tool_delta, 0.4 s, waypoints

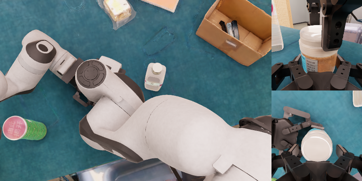R -103 994 153, -1 100 -1, 91 0 -41, 83. L -106 1050 157, 76 24 -60, -62 -1 -79, 67. Camera 1077, 0 98 17, 100 0 0

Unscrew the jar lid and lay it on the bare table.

R502499499499501501445 L500500500500500500460
